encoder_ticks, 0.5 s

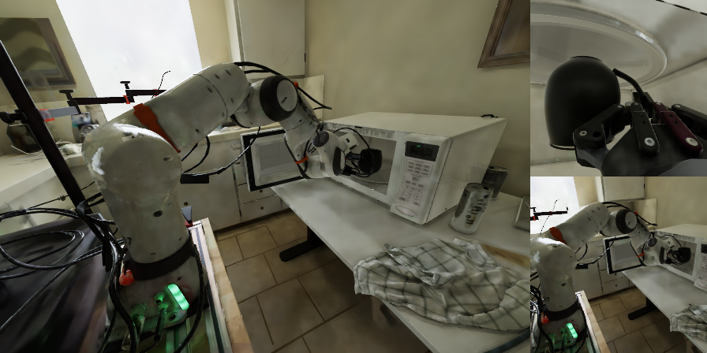R joints 22 65 -12 -78 -11 205 19, 854 252 118, 83 24 -50, -28 96 0, 12. Camera 92 -385 469, 35 84 -41, 90 -43 -9
2299,2792,1909,1162,1919,4380,2265,12

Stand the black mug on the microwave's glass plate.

2292,2820,1910,1197,1934,4381,2270,27
